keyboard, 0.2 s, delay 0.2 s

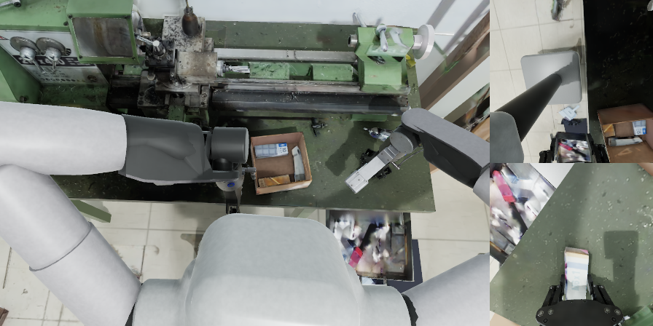R 363 947 292, 0 100 0, -61 0 79, 35. L -17 781 156, 10 98 -17, 9 16 98, 54. Camera 971, 0 95 31, 100 0 0

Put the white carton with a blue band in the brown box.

R> a42 r25 w2 e6 x11
